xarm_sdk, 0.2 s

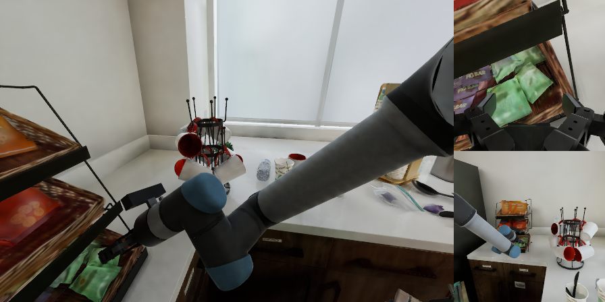R 686 255 101, 66 38 -65, 29 -93 -24, 85. Camera 277 341 475, 62 -70 -36, -74 -67 1
arm.set_servo_cartesian([686.2, 255.4, 100.8, -159.5, -46.4, 2.2])
arm.set_gripper_position(849)

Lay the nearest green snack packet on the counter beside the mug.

arm.set_servo_cartesian([672.6, 307.1, 93.2, -165.9, -50.0, 13.2])
arm.set_gripper_position(850)
